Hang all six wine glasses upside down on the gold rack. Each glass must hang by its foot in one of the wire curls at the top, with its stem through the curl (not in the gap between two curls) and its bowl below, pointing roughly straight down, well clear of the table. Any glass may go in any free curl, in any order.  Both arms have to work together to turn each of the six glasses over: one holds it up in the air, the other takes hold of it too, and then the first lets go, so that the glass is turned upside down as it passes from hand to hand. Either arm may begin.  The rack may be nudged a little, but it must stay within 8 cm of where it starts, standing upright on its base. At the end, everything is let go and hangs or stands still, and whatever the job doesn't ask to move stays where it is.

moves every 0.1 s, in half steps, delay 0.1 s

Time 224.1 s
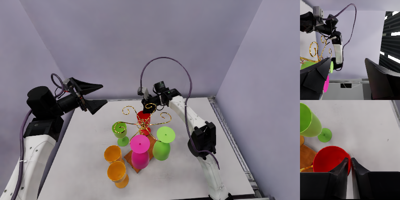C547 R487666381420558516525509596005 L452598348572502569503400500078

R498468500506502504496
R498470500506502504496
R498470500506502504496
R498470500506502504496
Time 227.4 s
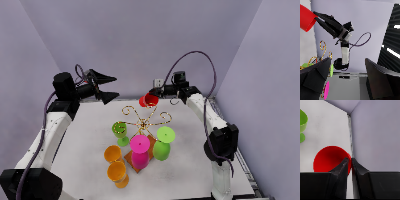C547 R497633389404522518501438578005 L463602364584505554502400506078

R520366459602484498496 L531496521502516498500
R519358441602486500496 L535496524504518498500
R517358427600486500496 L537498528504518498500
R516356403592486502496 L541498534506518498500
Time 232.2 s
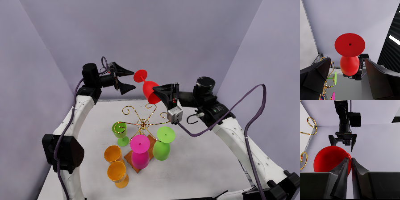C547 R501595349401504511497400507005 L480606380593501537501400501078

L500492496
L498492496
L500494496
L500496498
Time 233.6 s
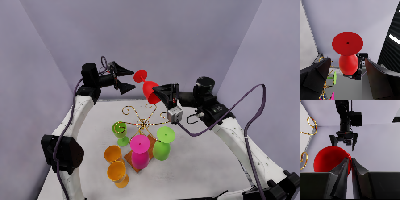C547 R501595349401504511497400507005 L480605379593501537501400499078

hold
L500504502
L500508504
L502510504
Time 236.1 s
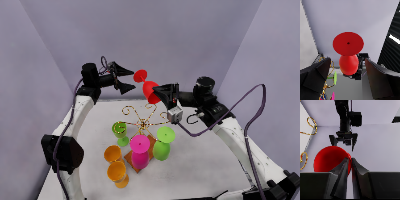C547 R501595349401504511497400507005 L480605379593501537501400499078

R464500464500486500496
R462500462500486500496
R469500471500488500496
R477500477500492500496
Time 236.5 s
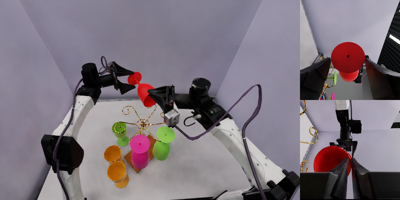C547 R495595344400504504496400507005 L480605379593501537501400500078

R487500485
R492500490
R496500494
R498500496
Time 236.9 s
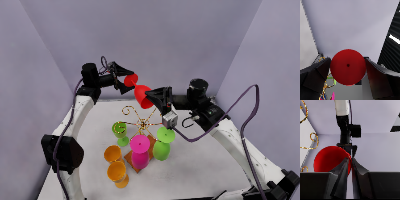C547 R494595343400504502496400507005 L480605379593501537501400500078

R498500496
R498500496
L500498500500500500483
L500498500500500500483
L498500500500500500488
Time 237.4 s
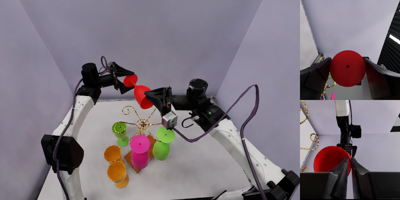C547 R493595342400504502496400507005 L480605379593501537501400499074

L500498500500500500489
L500500500500500500489
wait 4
R500500498500498500524
R500500498500498500524
R500500498500498500520
hold
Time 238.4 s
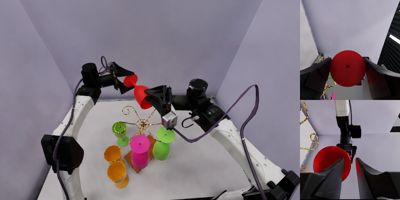C547 R493595342400504502496400507028 L480605379593501537501400499074

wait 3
R502500496
R504500492
R517502475
R530502455
R536506452494500500500 L502498502
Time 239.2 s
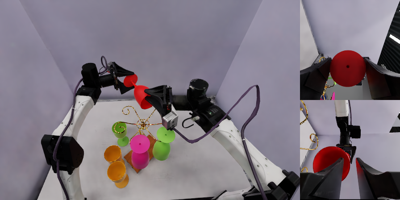C547 R494595340400504502497400506028 L480605379593501537501400499074

R536508458492502500500 L504498502500496500490
R539518482472508499500 L516494509500488500490
R540536502450512498500 L527490515500478500490
R555544516426520501540 L547486518504468500490
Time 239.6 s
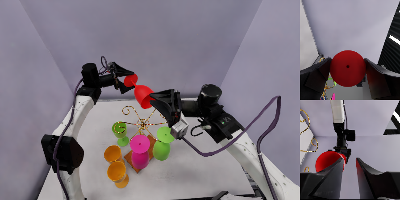C547 R500591332400501502499400507028 L481606381592501540501400500074

R565548523412526502540 L561478517508460502490
R573546523402532508539 L566466509518454509490
R573544523399536512513 L564452505529450513490
R573548529397540517508 L556450498543448522490
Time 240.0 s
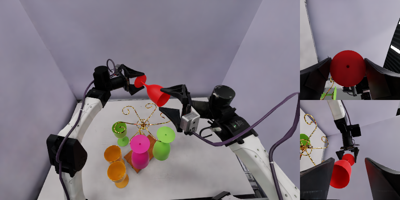C547 R510592332401500514506409541078 L494608383584504554505400499074

R573552535395542521500 L552456498551450528490
R572554541395544525500 L548468496560454539490
R572552543397546529500 L546476494566458547490
R572550539400546536500 L541484488570464557490
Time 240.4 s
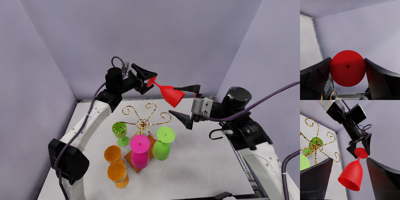C547 R520594335405499532525434571078 L507608382573503568523405479074

R572548537404548538500 L539482480573470561490
R573544535408548542500 L533478469575478565490
R573540535412548546500 L530478461573484569490
R573540535414550550500 L528480453571490571490
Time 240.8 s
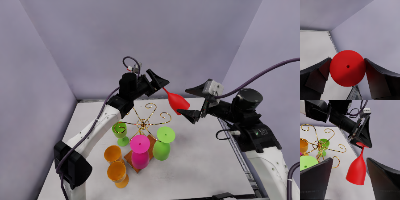C547 R531596338414499551549471582078 L517613379568504573552427456074

R575540533418552554500 L526484447569496573490
R575540533419552559500 L525494439563502571490
R575538533423552563500 L523502435557506571490
R575536533427552565500 L519508433549508566490
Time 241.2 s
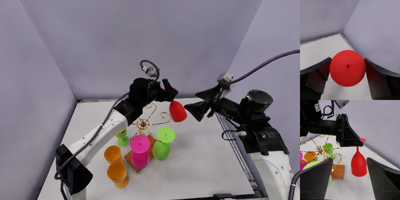C547 R541598341428500570569513571078 L524617370569509572569463438074

R571536533431550565500 L515510433543510562490
R561534529444544556500 L507506442534510550490
R551530524454536548500 L498500452528508539490
R535526520466526535500 L489486471521504525490
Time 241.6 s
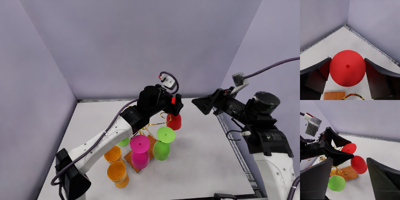C547 R549600344443503582573548549078 L529623360572518567569492428074

R527522515477520523500 L487478483517502513490
R519522513485514513500 L482468493514498505490
R517520513490510508500 L484462495512498499490
R515520513492510506500 L486460493510498496490
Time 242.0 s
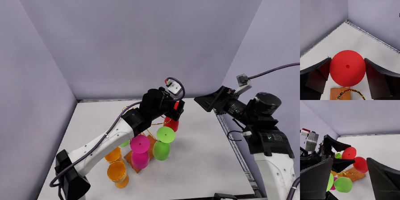C547 R550601344447504584571557542078 L529625358571522567568500427074

R515518515492508504500 L486458493510498494490
R513518513494508502500 L488460493508498494490
R510512508496504500500 L492470498506498494490
R506510508 L498484500
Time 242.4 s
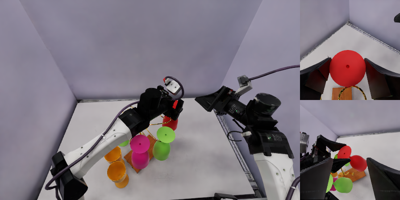C547 R552602346450506586571559538078 L527620357571518568569502428074

R502504504 L504498504
L506504504
L506504504
L506506504
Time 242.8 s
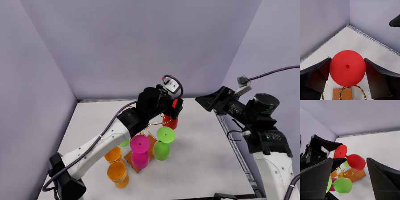C547 R552603346450507586571560537078 L527619357571517568569502428074

L504508504
L504510502
L504510502
L504510502
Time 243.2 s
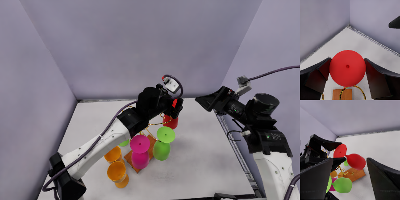C547 R552603346450507586571560537078 L527618357571516569569502428074

L502512502
L502510502
L502510502
L504508502
L504508502
L502506502
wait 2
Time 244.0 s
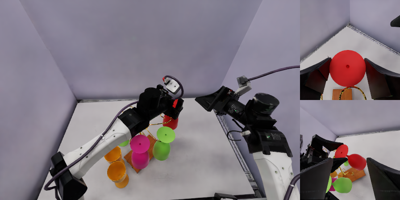C547 R552603346450507586571560537078 L528620358571517568569502428074

L500496498
hold
L494496498
L490494498
L474492495504498500490
L458490490506496502490
L440486487508494500490
L427462485512492497490
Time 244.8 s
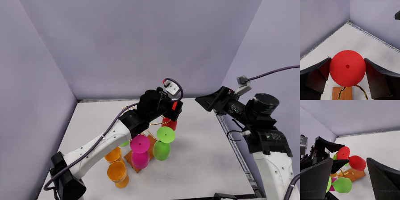C547 R552603346450507586572559537078 L525626357570522568569502428074

L421446484516490493490
L423442485516492493490
L435452477516494493490
L445464472514496495490
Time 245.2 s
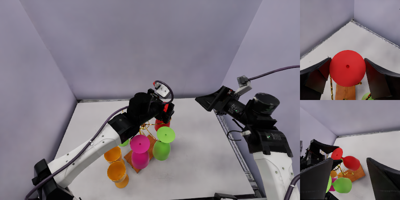C547 R552603346450507586572559537078 L515622354568518571572503431074

L460472462512500497490
L468472459512502499490
L480470457512504499490
L488472455512506499490
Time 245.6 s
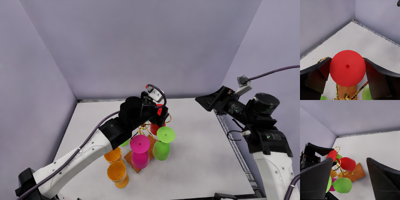C547 R552603346450507586572559537078 L510622350568517572572505431074

L504476456510508498490
L516480457508510498490
L526484461506510500490
L532486465506510500490
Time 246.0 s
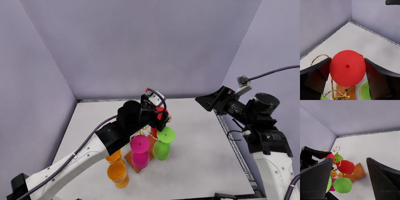C547 R552603346450507586572559537078 L514621343572516568568505427074

L529486475504508500490
L527486485504506500490
L524486501
L522484511502500500490
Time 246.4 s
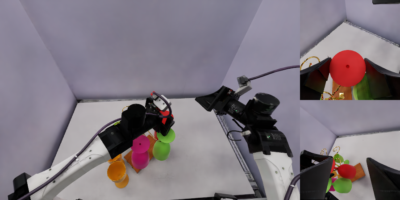C547 R552603346450507586572559537078 L518622340574517565565506425074

L517482519
L511480523500498498490
L505482524
L503486522498496500490
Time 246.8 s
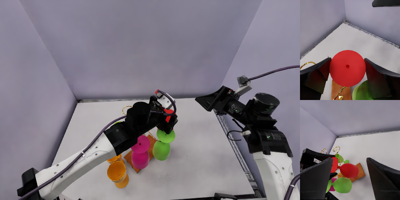C547 R552603346450507586572559537078 L521621343574517565565506425074

L497486526496496500490
L489486528494494500490
L485488527494494500490
L483488521494494500490
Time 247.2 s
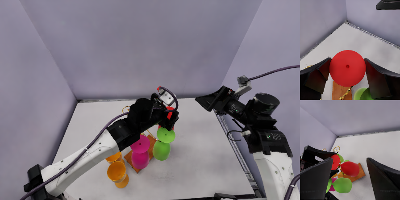C547 R552603346450507586572559537078 L521621346572518567567505426074

L487498513494496500490
L492506508
L494514506
L496522504
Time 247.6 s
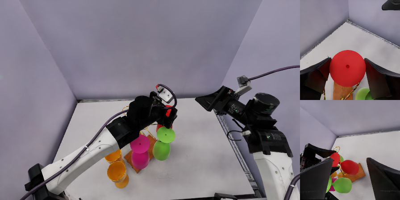C547 R552603346450507586572559537078 L520621347571519567568504427074

L496524506
L496516506
L494500506
L496492506
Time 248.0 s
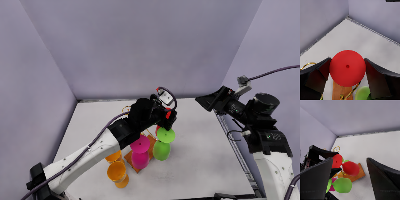C547 R552603346450507586572559537078 L520625347571521567568504427074

L494494504
L494494504
L494494504
L494494502
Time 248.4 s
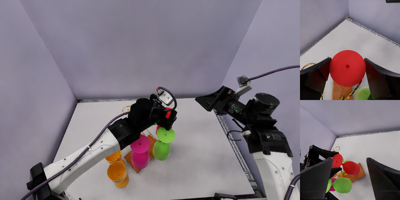C547 R552603346450507586572559537078 L519625348571521568569504427074

L496492500
L498492496
L500492496
L498492496
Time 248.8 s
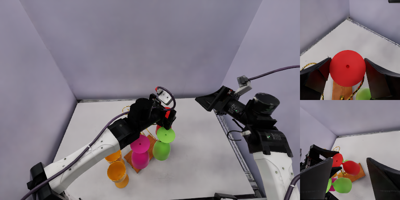C547 R552603346450507586572559537078 L519625349571521568569503427074

L498492496
L498492496
L498494498
L498494498
hold
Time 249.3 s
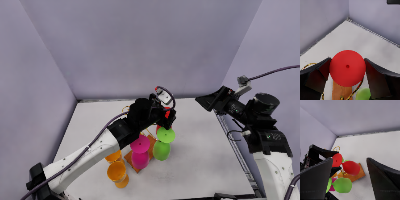C547 R552603346450507586572559537078 L519624348571520568568503427074

hold
hold
hold
L500500500500500500514
L500500500500500500506
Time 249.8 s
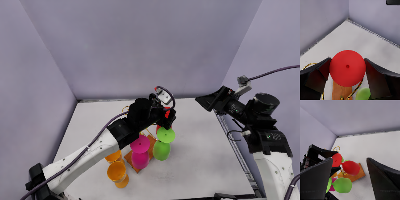C547 R552603346450507586572559537078 L519624348571520568568503427074

L500500500500500500505
hold
hold
hold
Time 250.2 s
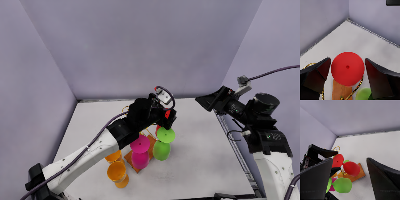C547 R552603346450507586572559537078 L519624348571519568568503427078

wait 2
L500496500
L500490500
L500470500
L498452500
R496498502498500506500 L482444505498496500500
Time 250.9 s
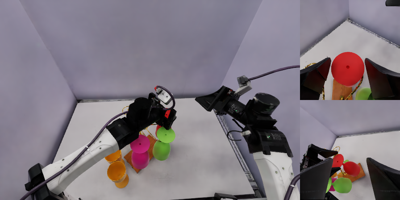C547 R552603346450507586572559537078 L519620348571518568568503427078

R492496502496498510500 L465460512492494500500
R484492505491496520500 L421488527480484501460
R476488507487492529500 L380494535470476499460
R468484509482490539500 L346490537466466493462
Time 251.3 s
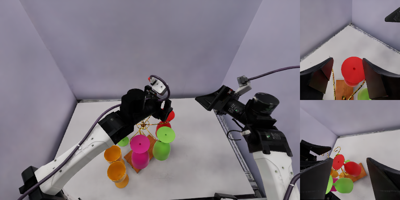C547 R552603347450507586568564534078 L510615353567519572573499432039

R460478506482486543500 L330480531466462489488
R452474504480482547500 L331494525465458486492
R448470502480478549500 L335514523460458488500
R446470502478478549500 L341550523452458490500
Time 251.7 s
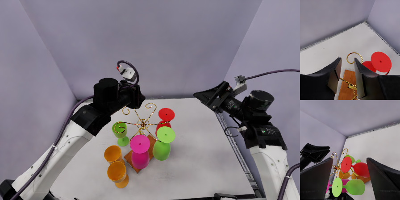C547 R548602349446506584553580528078 L481610360549524583587485453028

R446468500476476549500 L347574521448456494500
R446468498474476547500 L361608514442460499500
R448466496474476547500 L376626507440464503500
R450468496474476547500 L402656498435474513500
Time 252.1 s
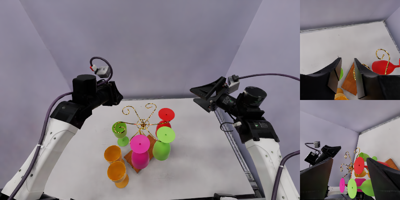C547 R542600351439504579532593520078 L455619363529541586595476479028

R450468496472476545500 L422688493429482521500
R450470496472474543500 L453716484422494533500
R452472496472474541500 L467730475422502543500
R458474494474476537500 L479704469432510547500
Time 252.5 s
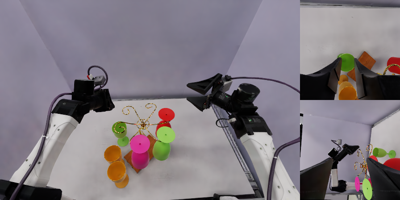C547 R537597353432502573511599508078 L446642363519567572598480493028

R462474492479480531500 L486674465442516549500
R470476489485484523500 L491620470458516540500
R476478489491486516500 L493582474471514531500
R483484487496490510500 L489556477479508521500
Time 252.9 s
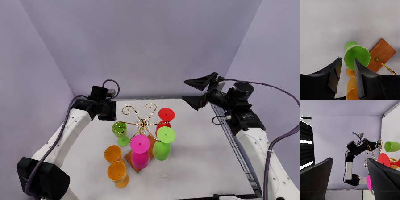C547 R534596353428500569499600498078 L445660360511582557599494490028

R484488489500490506500 L489542479483506517500
R486492489500492504500 L491540482483504513500
R486494491502492504500 L491538482483504513500
R488496493500494502500 L491538482483504511500
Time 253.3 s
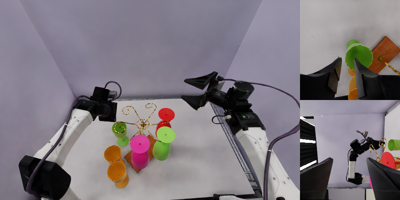C547 R533594353426499568497600498078 L444661360509582557599496490028

R492498496 L493538482483504511500
L493536484486502509500
L497528488488502507500
L498514494494502504500
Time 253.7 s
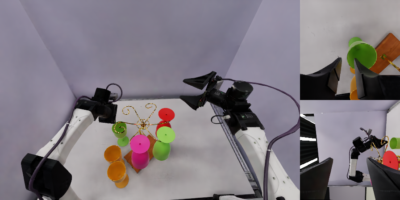C547 R532594352425498566496600498078 L443666357506586550599500488028

hold
L502494502
L502492504
L502492504
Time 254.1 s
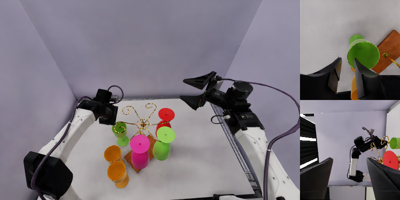C547 R532594352425498566496600498078 L443666357505587549599501488028

L502492502
L502492502
L502492502
L502492504
L502492502
L502492502
L502496502
L502500504
L502512504
L502524504
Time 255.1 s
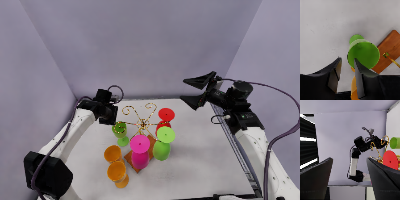C547 R532594352425499566496600497078 L443666357505587550599501488028

L502538502
L500544500
L502540504
L502534506
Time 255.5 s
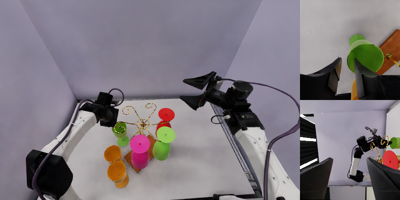C547 R532594352425499566496600497078 L443674357505588548599501488028

L502526508506500498500
L502520506506500498500
L502510506506500498500
L502504504
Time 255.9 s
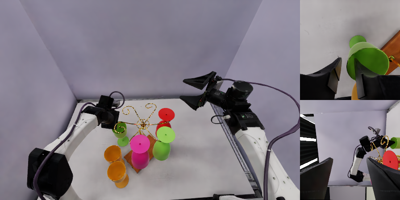C547 R532594352425499566496600498078 L443677357505587549599501488028

L500500502504500498472
L500500500504500500472
L500500498502500500484
L498502498502500500495
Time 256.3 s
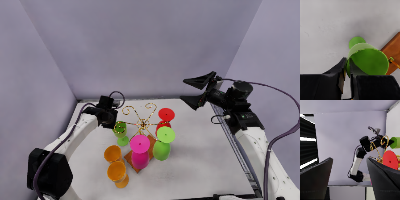C547 R532594352425499566496600498078 L443677358506586550599501488006

L498500498500500500495
L498502498500500500495
hold
hold
